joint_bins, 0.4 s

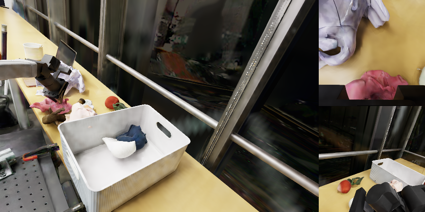R joints 48 151 137 -37 2 4, 419 463 44, 45 45 -77, 69 -73 -2, 25. Camera 281 -387 560, 62 62 -49, 77 -60 22

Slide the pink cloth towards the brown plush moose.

128 127 125 130 128 128 86
